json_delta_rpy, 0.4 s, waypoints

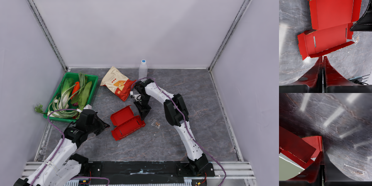R 301 -19 22, -37 26 -89, 43 -80 -42, 1. L 208 178 122, 61 -32 -72, 37 -69 62, 0. Camera -160 16 981, 56 -2 -83, 0 -100 2

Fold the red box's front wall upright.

{"right": {"position": {"x": 2.7, "y": 2.7, "z": 1.0}, "rotation": {"roll": 0.4, "pitch": -0.7, "yaw": -0.2}, "grip": 0.00}, "left": {"position": {"x": 0.0, "y": 0.0, "z": 0.1}}}
